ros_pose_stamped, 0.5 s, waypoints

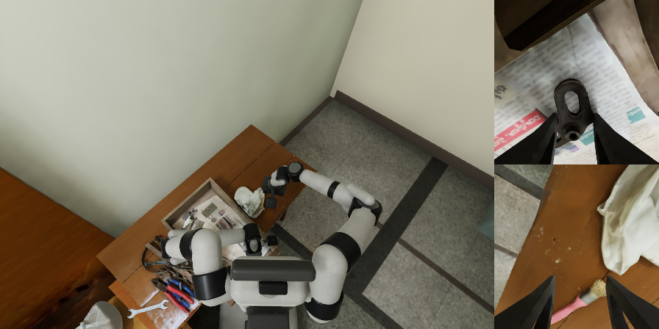R 418 -48 134, 0 0 -100, 19 98 0, 43. L 188 43 20, -1 -1 -100, -98 -21 1, 31. Camera -95 44 1244, 51 2 -86, 2 -100 -1
right_pose: {position: {x: 0.4182, y: -0.0482, z: 0.1341}, orientation: {x: 0.093, y: 0.996, z: 0.002, w: 0.001}}
right_gripper: {position: 0.0432}
left_pose: {position: {x: 0.1877, y: 0.0431, z: 0.0198}, orientation: {x: 0.778, y: -0.628, z: 0.001, w: 0.006}}
left_gripper: {position: 0.0306}

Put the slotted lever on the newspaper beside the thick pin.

right_gripper: {position: 0.0442}
left_pose: {position: {x: 0.1847, y: 0.0411, z: 0.0488}, orientation: {x: 0.778, y: -0.628, z: 0.002, w: 0.006}}
left_gripper: {position: 0.0000}
